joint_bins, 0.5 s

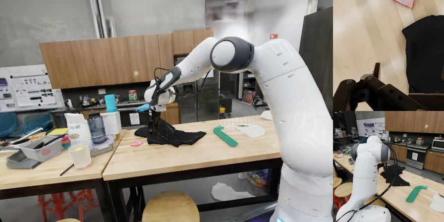R joints 24 24 5 -98 3 133 149, 618 343 103, 10 16 -98, 84 -55 0, 88. Camera -216 455 451, 94 -24 -25, -27 -96 -9

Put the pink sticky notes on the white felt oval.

148 166 116 184 133 113 139 255
